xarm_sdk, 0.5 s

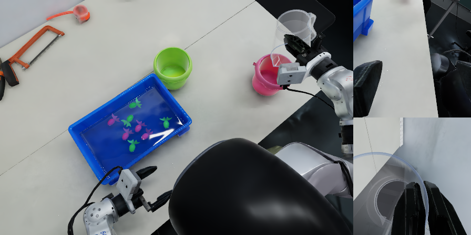R 191 -406 231, 94 -24 -25, 27 6 96, 8. L 151 41 93, -14 -95 -29, -91 1 41, 80. Camera 96 39 726, 24 -21 -95, -66 -75 0
right.set_servo_cartesian([190.7, -406.0, 231.4, 104.6, 7.0, 77.4])
right.set_gripper_position(81)
left.set_servo_cartesian([151.2, 41.1, 93.1, 125.1, -60.2, -39.9])
left.set_gripper_position(850)

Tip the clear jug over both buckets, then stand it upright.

right.set_servo_cartesian([188.6, -406.7, 223.3, 105.1, 11.6, 78.2])
right.set_gripper_position(0)
left.set_servo_cartesian([151.2, 41.1, 93.2, 125.0, -60.2, -39.8])
